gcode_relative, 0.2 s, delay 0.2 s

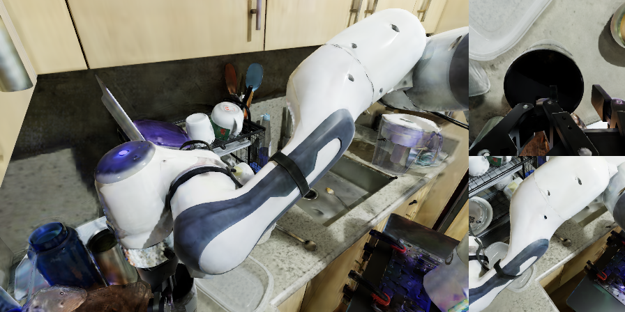R 484 502 176, 4 -2 -100, -74 67 -4, 38. Camera 212 598 659, 57 -64 -52, -75 -66 -1

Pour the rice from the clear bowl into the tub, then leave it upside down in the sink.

G91 G1 X-0.8 Y-27.4 Z0.5 A2.2 B-0.8 C1.4 S38.4
